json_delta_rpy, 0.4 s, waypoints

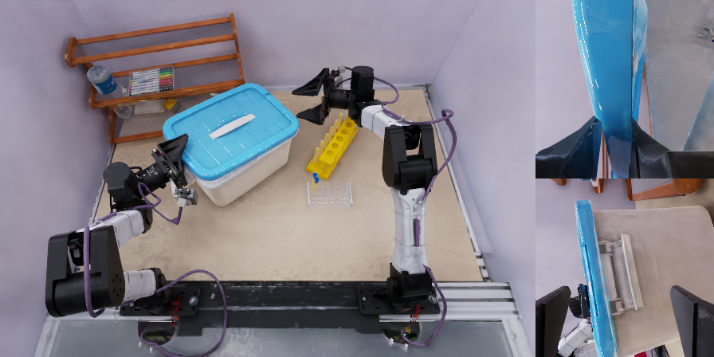R 544 -74 159, 35 91 -20, -9 -18 -98, 87. L 350 228 229, 61 -79 3, 5 1 -100, 21. Camera -143 6 898, 50 2 -87, 0 -100 -2

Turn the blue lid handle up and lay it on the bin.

{"right": {"position": {"x": 0.8, "y": -1.1, "z": 4.1}, "rotation": {"roll": -0.1, "pitch": -0.8, "yaw": -0.1}, "grip": 1.00}, "left": {"position": {"x": -33.0, "y": 22.6, "z": -23.7}, "rotation": {"roll": -0.4, "pitch": 3.1, "yaw": -1.9}, "grip": 0.25}}
